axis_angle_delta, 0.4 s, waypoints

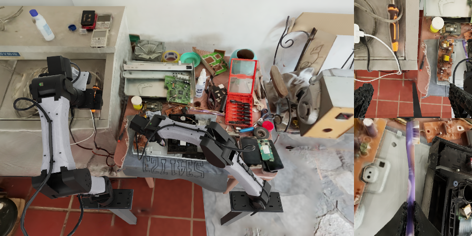R 302 96 51, 53 -11 -84, 17 -96 23, 10. L 273 350 313, 45 -1 -89, 1 -100 2, 94. Camera -192 24 964, 53 0 -85, 2 -100 1

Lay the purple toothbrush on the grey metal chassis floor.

right position: -0.3 -0.6 -2.0; rotation: -0.76 0.47 0.45 2.2; gripper: 0.2
left position: 0.0 0.0 0.0
